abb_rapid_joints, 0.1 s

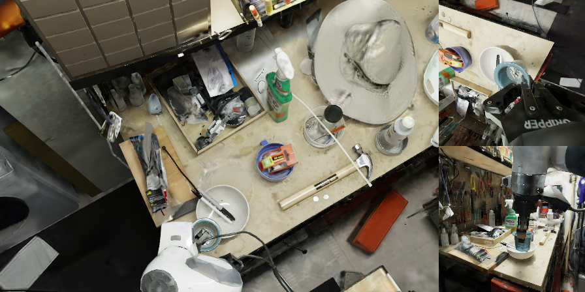R joints 12 -10 14 -142 -26 135 27, 448 157 129, 20 -26 -94, -26 91 -31, 8. Camera 328 157 1273, 26 -15 -95, -49 -87 0
MoveAbsJ [12.0,-9.8,14.4,-142.3,-26.0,135.0,27.0], vmax, fine, tool0;
g_MoveTo 8.4;

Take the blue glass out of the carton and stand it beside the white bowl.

MoveAbsJ [13.6,-12.3,17.2,-145.3,-27.7,133.6,30.6], vmax, fine, tool0;
g_MoveTo 0.4;
